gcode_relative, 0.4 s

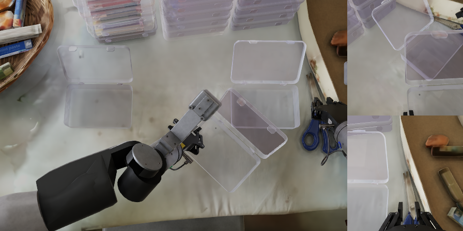R 381 -335 66, 62 -1 -79, 0 -100 0, 21. L 321 -46 35, 44 -42 -79, -69 -72 0, 3. Camera 151 5 889, 23 0 -97, 1 -100 0

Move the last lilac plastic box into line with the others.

T1 G91 G1 X0.0 Y0.0 Z0.0 A0.0 B0.0 C0.0 S21.8
T2 G91 G1 X-2.1 Y10.2 Z24.5 A-0.3 B0.2 C2.8 S0.0
